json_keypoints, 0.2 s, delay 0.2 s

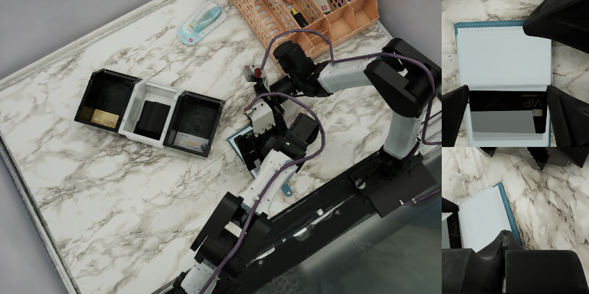R 297 -66 28, 6 93 -37, 83 -25 -49, 0. L 227 -39 33, 62 2 -78, 1 -100 -2, 84. Camera 49 195 1062, 22 -14 -97, -53 -85 0
{"right": {"points": [289.3, -177.3, 71.5, 288.2, -63.4, 32.5, 304.8, -68.4, 22.6]}, "left": {"points": [152.7, -41.4, 126.8, 227.7, -91.1, 31.9, 227.1, 13.1, 34.0]}}

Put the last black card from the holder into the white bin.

{"right": {"points": [287.1, -178.1, 69.0, 285.1, -64.9, 28.0, 301.6, -70.1, 17.9]}, "left": {"points": [156.7, -40.3, 131.6, 236.1, -86.6, 39.9, 234.6, 12.1, 42.0]}}
